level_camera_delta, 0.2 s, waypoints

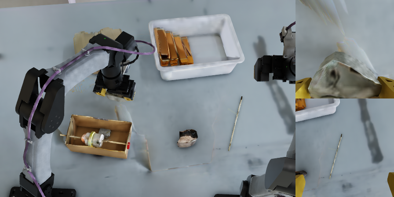R 354 749 539, 1 88 47, 100 1 -4, 93. L -104 955 601, 3 100 1, 98 -2 -21, 71. Camera 1053, 0 85 52, 100 0 0

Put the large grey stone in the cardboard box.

R500500500 L467478458500493508459
